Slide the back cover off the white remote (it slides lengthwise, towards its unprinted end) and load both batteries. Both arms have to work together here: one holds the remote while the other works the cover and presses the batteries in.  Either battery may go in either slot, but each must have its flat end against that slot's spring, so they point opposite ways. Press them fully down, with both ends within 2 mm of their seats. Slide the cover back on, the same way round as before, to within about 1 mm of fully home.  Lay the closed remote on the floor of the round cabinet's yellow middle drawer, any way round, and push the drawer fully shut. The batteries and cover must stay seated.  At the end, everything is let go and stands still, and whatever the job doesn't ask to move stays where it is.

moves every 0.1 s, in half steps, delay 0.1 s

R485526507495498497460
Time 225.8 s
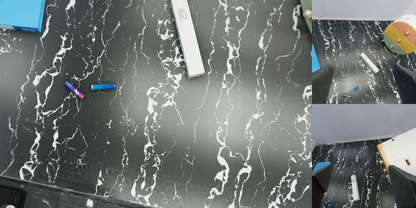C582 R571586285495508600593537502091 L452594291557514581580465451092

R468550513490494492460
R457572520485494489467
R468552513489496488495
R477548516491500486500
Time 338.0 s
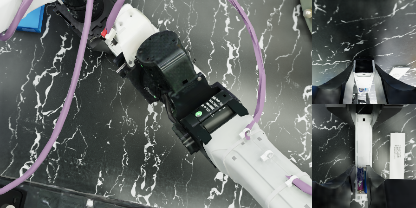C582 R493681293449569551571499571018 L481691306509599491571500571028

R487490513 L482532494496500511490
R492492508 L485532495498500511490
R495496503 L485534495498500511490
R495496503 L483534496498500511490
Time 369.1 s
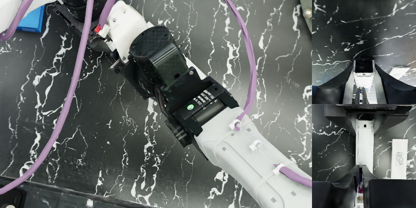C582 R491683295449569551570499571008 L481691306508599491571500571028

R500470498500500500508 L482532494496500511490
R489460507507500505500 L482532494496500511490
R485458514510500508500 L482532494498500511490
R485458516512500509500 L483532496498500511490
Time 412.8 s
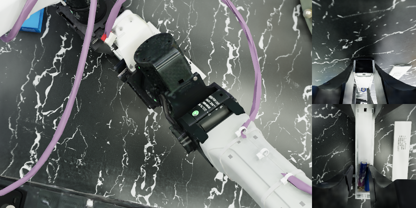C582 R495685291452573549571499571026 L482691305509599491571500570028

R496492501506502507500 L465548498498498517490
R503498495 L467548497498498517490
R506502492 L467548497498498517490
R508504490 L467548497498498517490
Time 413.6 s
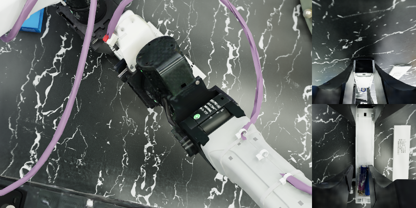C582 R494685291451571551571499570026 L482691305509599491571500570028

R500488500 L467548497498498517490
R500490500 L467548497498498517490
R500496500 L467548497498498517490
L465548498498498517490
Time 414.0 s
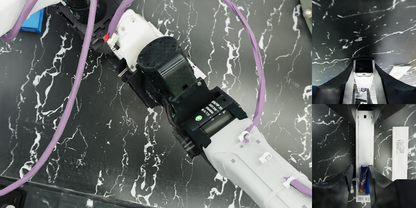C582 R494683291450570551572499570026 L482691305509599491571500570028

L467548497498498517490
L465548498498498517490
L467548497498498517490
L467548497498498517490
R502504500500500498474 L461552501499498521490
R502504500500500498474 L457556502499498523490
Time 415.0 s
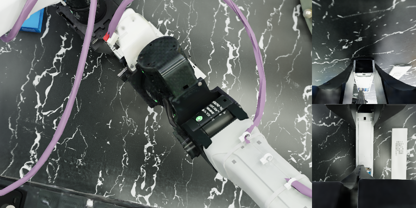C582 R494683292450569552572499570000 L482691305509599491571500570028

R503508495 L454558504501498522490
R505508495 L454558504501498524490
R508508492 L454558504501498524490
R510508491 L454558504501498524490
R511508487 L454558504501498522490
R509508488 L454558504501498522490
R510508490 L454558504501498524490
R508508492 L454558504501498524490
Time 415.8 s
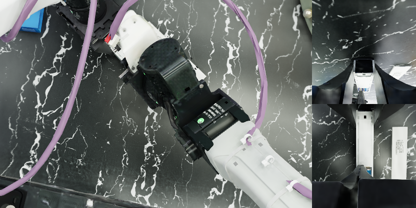C582 R494683291450569552572499570000 L482691305509599491571500570028

R506508492 L454558504501496524490
R506508492 L454558504501496522490
R506506492 L454558504501498522490
R506508492 L454558504501498522490
R506506492 L454558504501498524490
R505506495 L454558504501498524490
R505506495 L454558504501498524490
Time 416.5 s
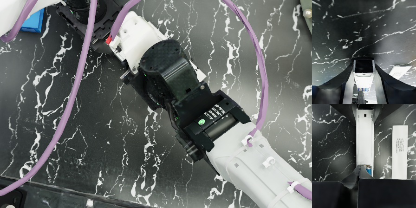C582 R495683291450569552572499570000 L482691305509599491571500570028

R503506497 L454558504501498524490
R503506497 L454558504501498522490
R503506497 L454558504501496522490
R503506497 L454558504501498524490
R503504497 L454558504501498524490
R503504497 L454558504501498522490
R503504497 L454558504501498524490
R503504497 L454558504501498524490
R503504497 L454558504501496524490
R502504498 L454558504501498522490
R502504498 L454558504501498524490
R502504498 L454558504501498524490
R502494500498500500514 L454558504501498524490
R502484500498500500507 L454558504501498524490
R500486500498500500507 L454558504501498522490
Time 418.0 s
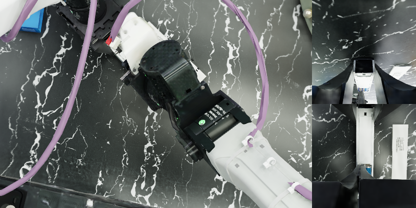C582 R495683290451570551571499570005 L482691305509599491571500570028

R494480508 L454558504501498522490
R487476515505500505500 L454558504501496524490
R484476518505500505500 L454558504501498524490
R481476523505500505500 L454558504501498524490
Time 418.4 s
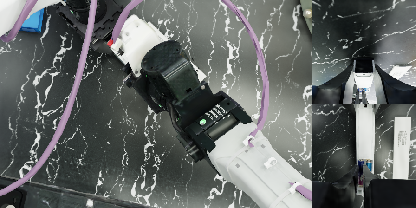C582 R496684289452572549571500570009 L482691305509599491571500570028

R476478528505500505500 L454558504501498522490
R472480531508500506500 L454558504501498522490
R472484531508500506500 L454558504501498524490
R472484531510500508500 L454558504501498524490
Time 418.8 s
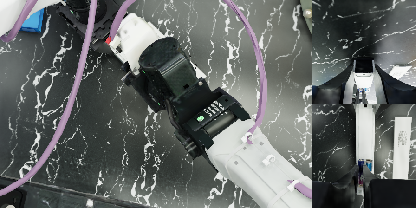C582 R496684289453574548571500570008 L482691305509599491571500570028

R472488531510500508500 L454558504501496524490
R472494529510500508500 L454558504501498522490
R474494529510500508500 L454558504499498525490
R474494529510500510500 L454558504501498524490
R474494529510500510500 L454558504501498524490
R474494529510498508500 L454558504501498524490
R474494529510500508500 L454558504501498524490
R474494529510500508500 L454558504501498522490
R474494529510500508500 L454558504501498522490
R474494529510500508500 L454558504501496524490
R473484527510500508507 L454558504501498524490
R473474527510500508507 L454558504501498524490
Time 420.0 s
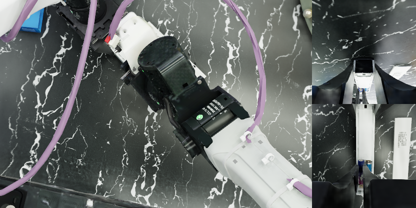C582 R496684289453574548571500570009 L482691305509599491571500570028

R473468527510498508506 L454558504501498522490
R474458529510500510500 L454558504501498522490
R474458529511500512500 L454558504501498524490
R472458531513500511500 L454558504501498524490
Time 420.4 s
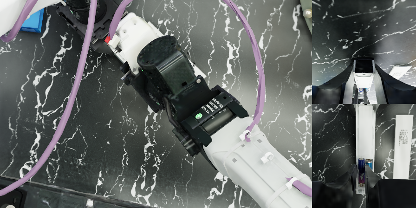C582 R497685289454576547571500570014 L482691305509599491571500570028

R470458531515500513500 L454558504501498524490
R471458533515500513500 L454558504501496522490
R471458533515500513500 L454558504501498522490
R471458533515500513500 L454558504501498524490
R470458531515500511500 L454558504501498524490
R474464529513500511500 L454558504499496525490
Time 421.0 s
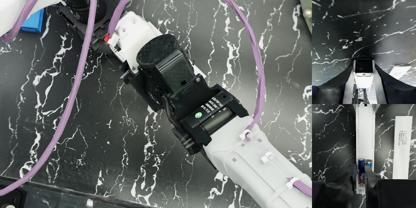C582 R496683290453575548571500570014 L482691305509599491571500570028

R480474521510500510500 L454558504501498524490
R489486513508500506500 L454558504501498522490
R493494506 L454558504501498522490
R496498501 L454558504501498524490
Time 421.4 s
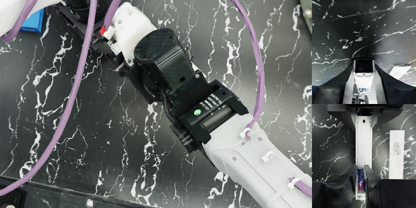C582 R494680293451571551571499570014 L482691305509599491571500570028

L454558504501498524490
R502504498 L454558504501496524490
R503504497 L454558504501496524490
R503504497 L454558504501498524490
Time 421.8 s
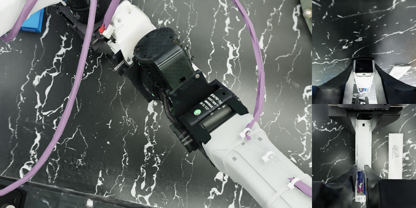C582 R493679293450570552571499570014 L482691305509599491571500570028

R503504495 L454558504501498522490
R501504496 L454558504501498522490
R501504496 L454558504501498524490
R503504497 L454558504501498524490
R503504497 L454558504501498524490
R503504495 L454558504501498522490
R501504496 L454558504501496524490
R501504496 L454558504501498524490
R503504497 L454558504501498524490
R503504497 L454558504501498524490
R503504497 L454558504501498524490
R501510496498500498494 L454558504501498522490
R503516495498500498494 L454558504501498522490
R503522495498500498495 L454558504501498524490
R503526495 L454558504501498524490
R500526498 L454558504501498524490
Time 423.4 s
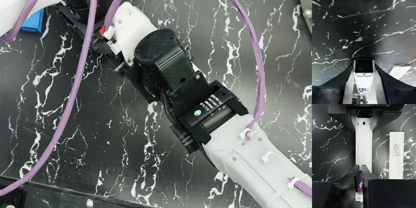C582 R493680292451570551571499570007 L482691305509599491571500570028

R498526502 L454558504501496522490
R497520505 L454558504501498522490
R497514505 L454558504501498524490
R497508505 L454558504501498524490
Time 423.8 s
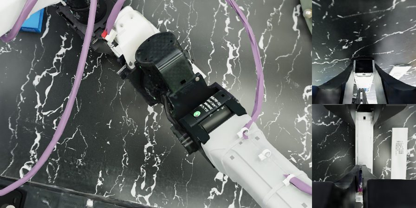C582 R494683292451571550571500570006 L482691305509599491571500570028

R497506505 L454558504501498524490
R497506505 L454558504501498524490
R497506505 L454558504501498524490
R499506504 L454558504501496524490
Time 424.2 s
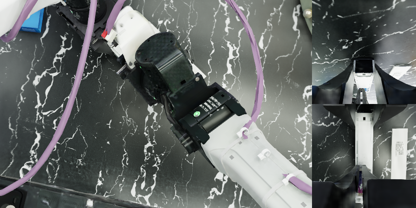C582 R494683292451571551572500570006 L482691305509599491571500570028

R498506502 L454558504501498524490
L454558504501498524490
L454558504501498524490
L454558504501498522490
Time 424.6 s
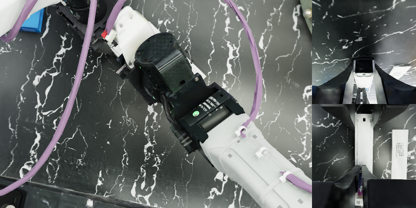C582 R493684293451570551571500570006 L482691305509599491571500570028

L454558504501498522490
R502500498 L454558504501498524490
R502498498 L454558504501498524490
R503498495 L454558504501496524490
R503496495 L454558504501498524490
R503496495 L454558504501498524490
R503496495 L454558504501498524490
R503496495 L454558504501498522490
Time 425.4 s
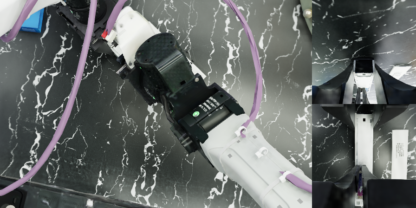C582 R493684293450570551572500570006 L482691305509599491571500570028

R503496493 L454558504501498522490
R503496495 L454558504499498525490
R503496495 L454558504501496524490
R503496493 L454558504501498524490
R503496495 L454558504501498522490
R503498495 L454558504501498522490
R501498496 L454558504501498524490
L454558504501496524490
L454558504501498524490
L454558504501498522490
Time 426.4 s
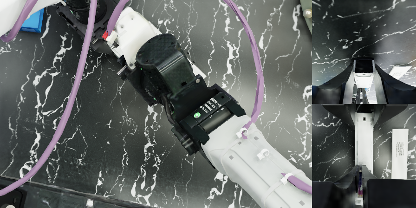C582 R494684292450570551572500570006 L482691305509599491571500570028

L454558504501498522490
L454558504501498524490
L454558504501498524490
R505506495 L452558505501496524490
R508512492495500497500 L452558507501496524490
R511516487495500495500 L450558507501496524490
R513520485492500494500 L449558510502496526490
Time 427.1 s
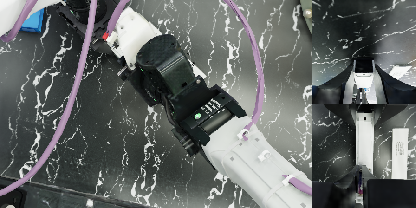C582 R494683292450570551571500570006 L482691305509599491571500570028

R518526481492500494500 L449558512504496526490
R520530479490500492500 L447558512504496526490
R523534476488500491500 L446558514504496526490
R525540474487500489500 L446560514504496528490
R526542471485500489500 L444560517506496527490
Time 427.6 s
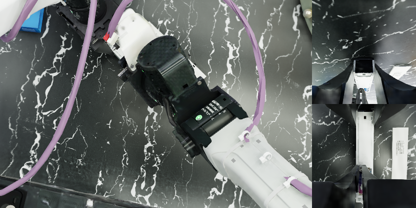C582 R494683291450570551571500570006 L482691305509599491571500570028

R530544471485502487500 L444560517506496527490
R531548466482502486500 L444560517506496527490
R537552463480502484500 L444560517506496527490
R538554459480500484500 L444560517506496527490
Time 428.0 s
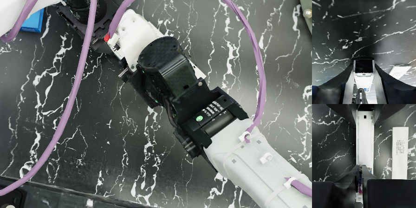C582 R494683291450570551571500570006 L482691305509599491571500570028

R539556456478500483500 L444560517506496527490
R540556458478500483500 L444560517506496527490
R543560455477502481500 L444560517506496527490
R546566451475502479500 L444560517506496527490
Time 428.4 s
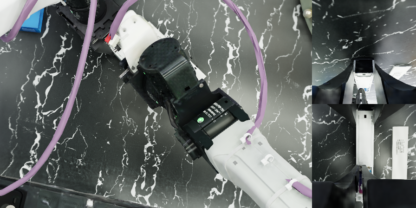C582 R494683291450569552571499570006 L482691305509599491571500570028

R546566451475502479500 L444560517506496527490
R546568449473502480500 L444560517506496527490
R548570448472502478500 L444560517506496527490
R548570448472502478500 L444560517506496527490
R550570448472502478500 L444560517506496527490
R550570448472502478500 L444560517506496527490
R550570448472502478500 L444560517506496527490
R548572448470502478500 L444560517506496527490
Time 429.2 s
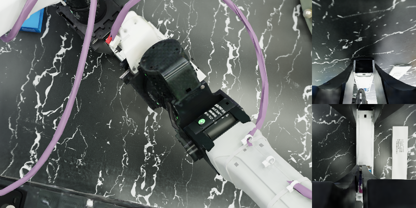C582 R494683291450569552571499570006 L482691305509599491571500570028

R548572448470502478500 L444560517506496527490
R548572448470502478500 L444560517506496527490
R548572448470502478500 L444560517506496527490
R548572448470502478500 L444560517506496527490
R548572448470502478500 L444560517506496527490
R548574448470502478500 L444560517506496527490
R550576448470502478500 L444560517506496527490
R550578448470502478500 L444560517506496527490
R550582448470502478500 L444560517506496527490
R549584446470502476500 L444560517506496527490
R549584446470502476500 L444560517506496527490
R549586446470502476500 L444560517506496527490
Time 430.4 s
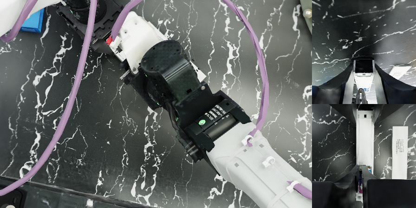C582 R494683291449568552571499570006 L482691305509599491571500570028

R551590445470502476500 L444560517506496527490
R552588447470502476500 L444560517506496527490
R551590445470502476500 L444560517506496527490
R551588445468502477500 L444560517506496527490
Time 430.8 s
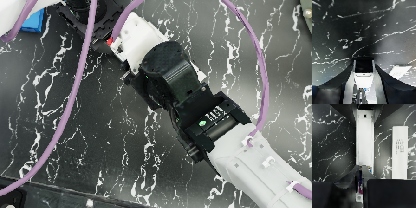C582 R494683291449568553571499570006 L482691305509599491571500570028

R551588445468502475500 L444560517506496527490
R551588445468502475500 L444560517506496527490
R551586445468500475500 L444560517506496527490
R551588445468502475500 L444560517506496527490
R551588445468502475500 L444560517506496527490
R551588445468502475500 L444560517506496527490
R551588445468502475500 L444560517506496527490
R551588445468502475500 L444560517506496527490
R551588445468502475500 L444560517506496527490
R551590445468502475500 L444560517506496527490
R552592447468502475500 L444560517506496527490
R552594447468502475500 L444560517506496527490
R551594445468502475500 L444560517506496527490
R549598446468502475500 L444560517506496527490
R549600446468500475500 L444560517506496527490
R550600448468502475500 L444560517506496527490
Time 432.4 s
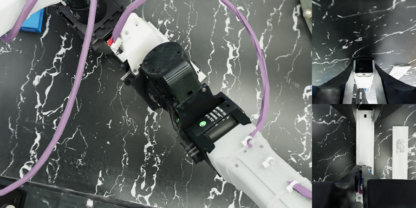C582 R495684291449568553571499570006 L482691305509599491571500570028

R552598447468502475500 L444560517506496527490
R552594447468502475500 L444560517506496527490
R550590448470502476500 L444560517506496527490
R548590448470502476500 L444560517506496527490
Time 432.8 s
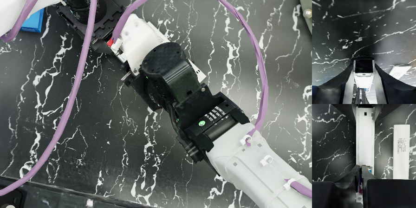C582 R495685291449568552571499570006 L482691305509599491571500570028

R548590448470500476500 L444560517506496527490
R550590448470502476500 L444560517506496527490
R550590448470502476500 L444560517506496527490
R548590448470502476500 L444560517506496527490
R550590448470502476500 L444560517506496527490
R550590450470502476500 L444560517506496527490
R550590448470502476500 L444560517506496527490
R550586448470502476494 L444560517506496527490
R552582447470500478494 L446560514504496528490
R554578447472500478500 L448558514504496526490
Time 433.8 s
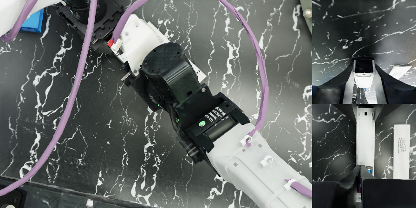C582 R495685290449568552571499570001 L482691305509599491571500570028

R553574445473500480500 L447558512504496526490
R549574446473500480500 L449558512504496526490
R546574451473500480500 L449558510504496526490
R543574455475500479500 L451558509501496524490
